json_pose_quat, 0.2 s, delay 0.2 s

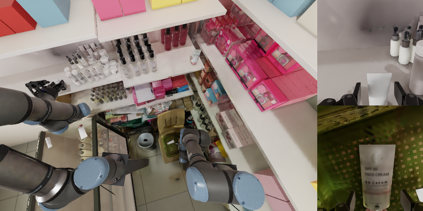R 271 -162 -889, 21 1 -98, -5 100 0, 69. L 455 707 68, 86 33 -38, 34 -94 -6, 52. Camera 76 2 650, 41 9 -91, 9 -99 -6
{"right": {"position": [0.271, -0.162, -0.889], "rotation": [0.108, -0.023, 0.994, 0.005], "gripper": 0.069}, "left": {"position": [0.455, 0.707, 0.068], "rotation": [0.121, -0.822, -0.126, -0.542], "gripper": 0.052}}

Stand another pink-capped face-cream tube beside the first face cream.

{"right": {"position": [0.273, -0.162, -0.904], "rotation": [0.104, -0.023, 0.994, 0.004], "gripper": 0.029}, "left": {"rotation": [0.121, -0.822, -0.127, -0.541]}}
